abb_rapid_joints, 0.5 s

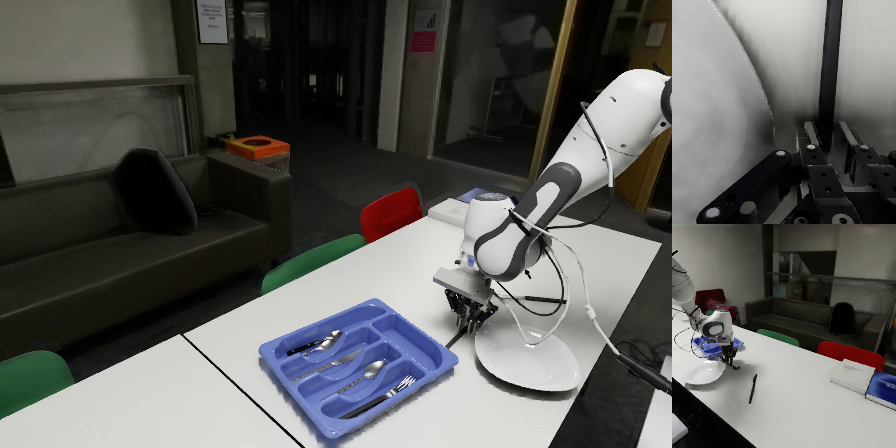R joints -11 30 3 -127 -3 157 84, 538 -74 19, 0 0 -100, 100 0 0, 18. Camera 205 782 668, 61 -68 -41, -73 -68 3
MoveAbsJ [-11.1,29.9,3.2,-127.1,-2.6,157.5,84.3], vmax, fine, tool0;
g_MoveTo 18.4;

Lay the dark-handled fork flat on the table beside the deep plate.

MoveAbsJ [-11.6,29.7,3.6,-127.0,-2.2,156.9,83.8], vmax, fine, tool0;
g_MoveTo 20.6;
